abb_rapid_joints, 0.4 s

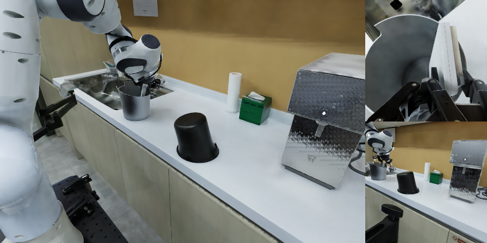R joints -4 18 37 -119 51 162 115, 589 379 162, 26 61 -75, 77 -60 -23, 34. Camera 25 -468 520, 61 63 -48, 71 -70 0
MoveAbsJ [-4.2,17.9,36.7,-118.8,51.2,161.8,114.9], vmax, fine, tool0;
g_MoveTo 34.4;

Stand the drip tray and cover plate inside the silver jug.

MoveAbsJ [-4.3,17.8,36.7,-118.9,51.5,161.8,114.6], vmax, fine, tool0;
g_MoveTo 45.6;
